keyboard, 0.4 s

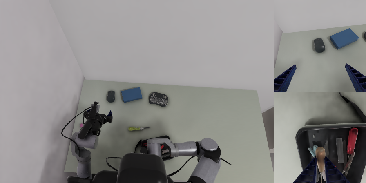R 113 1278 127, 0 100 1, -18 -1 98, 17. L -206 1136 379, 16 58 80, 98 -1 -20, 103. Camera 1336, 1 91 40, 100 -1 0

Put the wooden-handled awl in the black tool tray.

R> a1 f12 s1 x17
